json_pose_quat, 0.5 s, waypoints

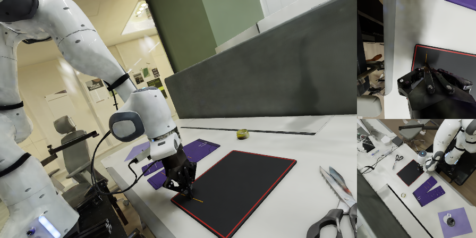R 364 -205 18, 0 0 -100, 99 14 0, 1. Camera 167 -677 353, 48 86 -20, 77 -52 -37
{"arm": {"position": [0.364, -0.205, 0.018], "rotation": [0.002, 0.654, 0.757, 0.000], "gripper": 0.001}}

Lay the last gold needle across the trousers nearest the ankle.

{"arm": {"position": [0.369, -0.193, 0.056], "rotation": [0.000, 0.654, 0.756, -0.001], "gripper": 0.000}}
